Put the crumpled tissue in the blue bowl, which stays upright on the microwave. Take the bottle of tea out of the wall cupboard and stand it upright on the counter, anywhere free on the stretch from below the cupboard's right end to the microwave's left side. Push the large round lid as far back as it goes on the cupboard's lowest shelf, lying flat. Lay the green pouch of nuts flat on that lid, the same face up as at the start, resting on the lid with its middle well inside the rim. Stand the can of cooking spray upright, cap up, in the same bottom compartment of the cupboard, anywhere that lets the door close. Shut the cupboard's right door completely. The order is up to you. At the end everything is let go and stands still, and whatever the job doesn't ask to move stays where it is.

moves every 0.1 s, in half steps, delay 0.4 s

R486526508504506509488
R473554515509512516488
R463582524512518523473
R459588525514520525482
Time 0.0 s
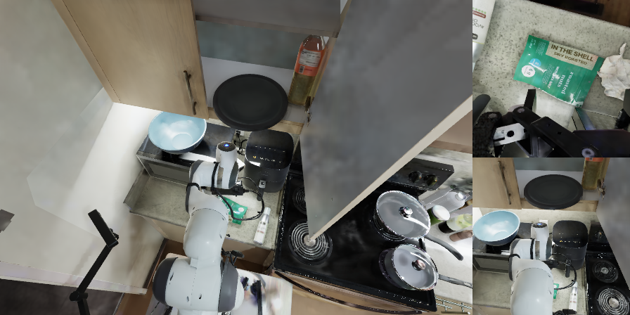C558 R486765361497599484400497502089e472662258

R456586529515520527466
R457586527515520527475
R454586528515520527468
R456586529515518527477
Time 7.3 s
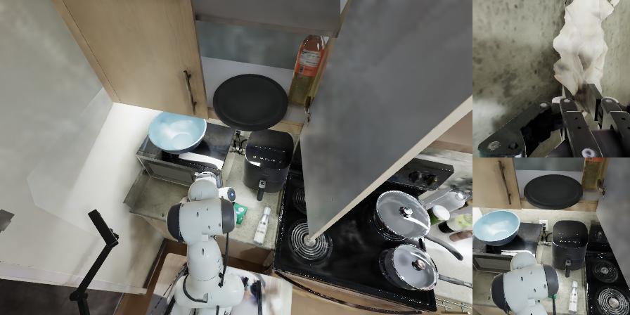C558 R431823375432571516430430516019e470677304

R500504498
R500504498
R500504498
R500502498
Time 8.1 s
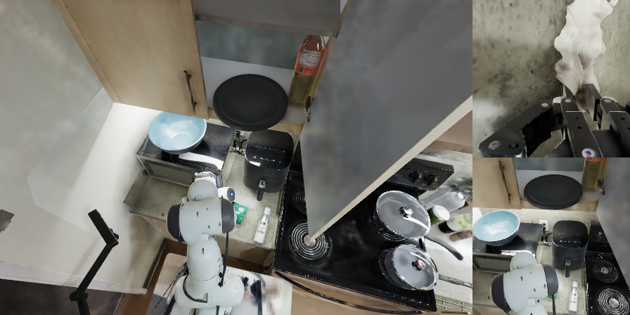C558 R431823375432571516431430516019e470677304

R501478484
R499456471
R500428467502502500490
R498418477502506500484
R501400482500512502486
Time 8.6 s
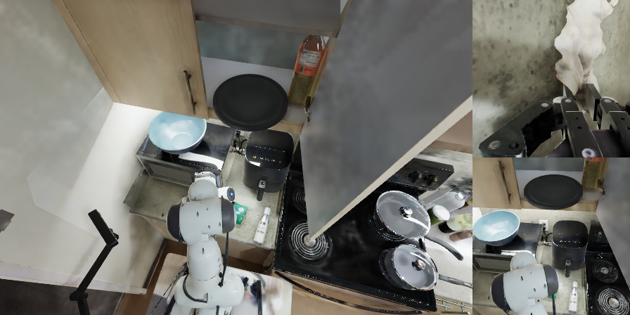C558 R431823374432572515430430516019e470676303

R501382482500514502486
R504364480502516500486
R500364478502518500490
R500366478500518502490
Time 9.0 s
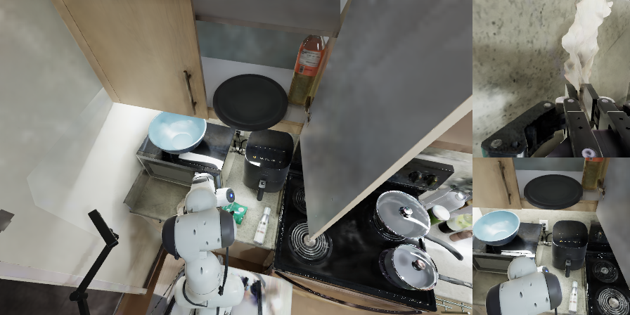C558 R432808368433572518431431519014e470668284

R502368480500518502490
R501366484500520502490
R500368488500524502490
R494368497499528504490
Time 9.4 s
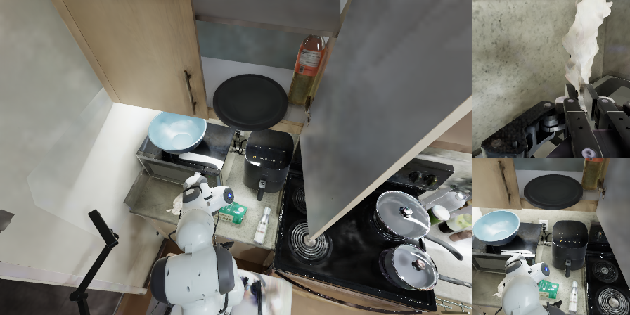C558 R433785366436572526433431526014e470663259

R495368503499530506490
R492370513499532506490
R491370519499536506490
R487374528499540506490
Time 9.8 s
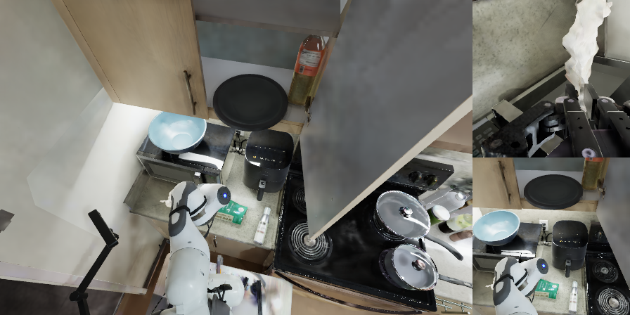C558 R434757364441572537439430537014e468667231

R486376532499542506490
R485380538499542508490
R487382540499544508490
R486398554499544506490
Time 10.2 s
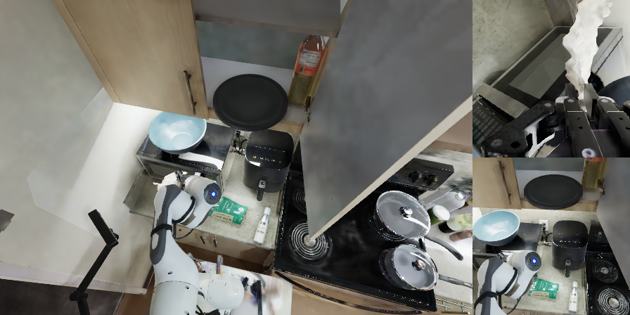C558 R432727369452569554456428553014e461674216

R486412569499544504490
R488454591499538504490
R489482604499530504490
R491516606500522502490
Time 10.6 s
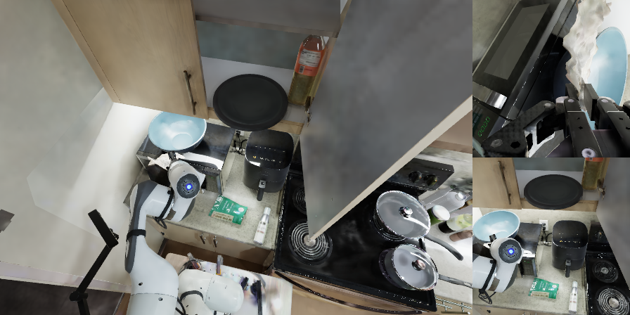C558 R430703378468567567479426564014e450676219

R490528602500518500490
R493540596498516500490
R495542597498516500490
R496542579496512499490
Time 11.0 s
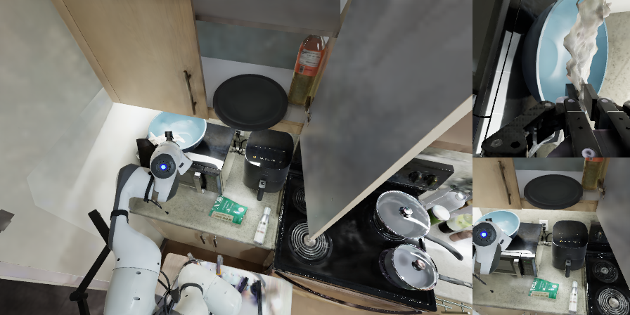C558 R428699396482567572495426567014e441673232

R497542560492508499490
R500546545488506500490
R503550541486506499490
R505556538484504499490
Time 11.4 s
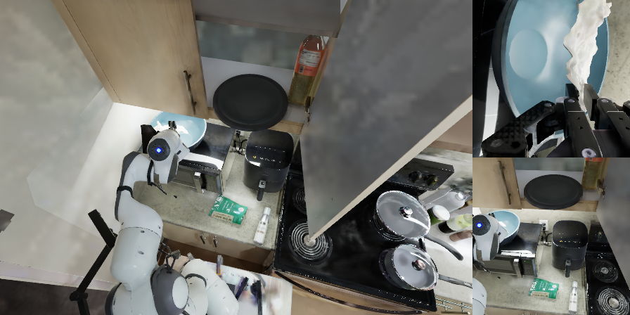C558 R428708416490568573503427568014e440669252

R504556535484504497490
R503556537484504497490
R505558538484504499490
R504556533484504499490
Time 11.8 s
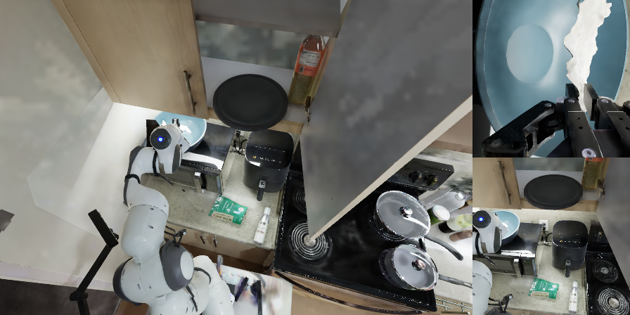C558 R429720426494575566505434575014e443668267

R503552531484502499490
R497530518490502498490
R495512507
R495500495
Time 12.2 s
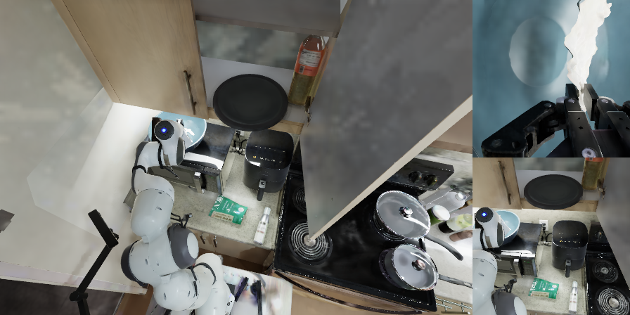C558 R430732434496581558507442581014e443670278

R501504494
R503506494
R499504496
hold
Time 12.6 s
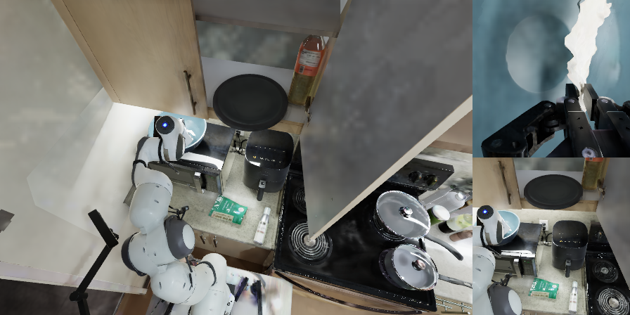C558 R429735436497583555507445583014e441673283

hold
hold
hold
hold
